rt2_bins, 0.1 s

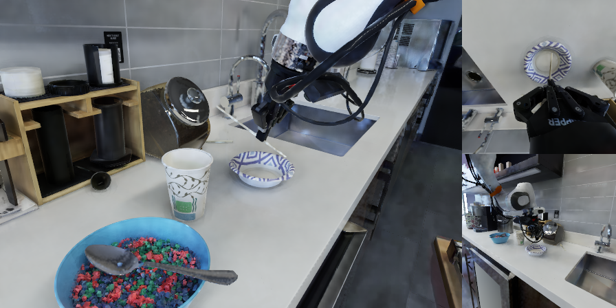R 528 -135 107, 29 -9 -95, 28 96 -1, 4. Camera 338 467 337, 36 -84 -41, -90 -42 6

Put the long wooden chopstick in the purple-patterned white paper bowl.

0 128 128 128 128 128 128 254
